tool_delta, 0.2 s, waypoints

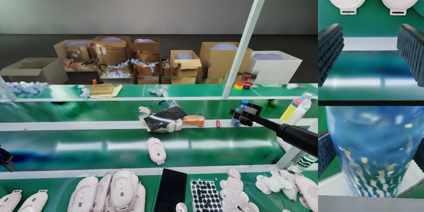R 582 631 747, 45 48 76, 86 -1 -51, 67. L -607 527 284, 0 100 -1, -100 0 -2, 51. Base. Camera 736, 0 61 80, 100 -1 0

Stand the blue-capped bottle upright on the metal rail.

R498500501500500500517 L500500500500500500502 B500500500
